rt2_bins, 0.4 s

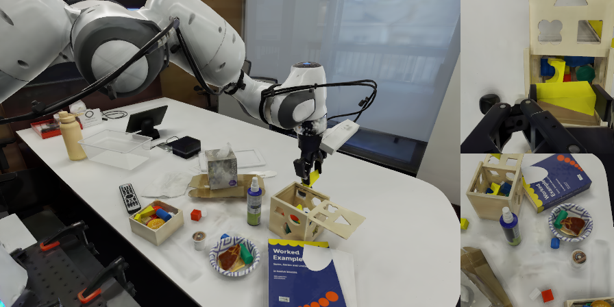R 747 -321 235, 21 -9 -97, -97 13 -22, 60. Camera 39 -579 669, 69 57 -44, 63 -77 -1

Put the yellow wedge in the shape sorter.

0 128 128 94 128 129 128 197
